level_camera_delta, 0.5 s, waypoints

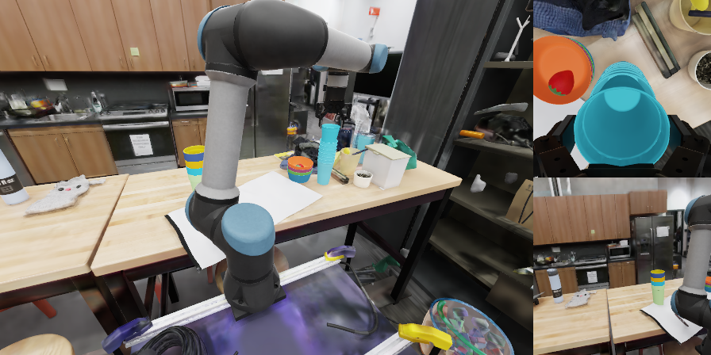R 270 246 908, -1 100 -1, 99 0 -17, 72. Camera 520, 0 48 88, 100 0 0

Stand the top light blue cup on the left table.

R500423500501500499460
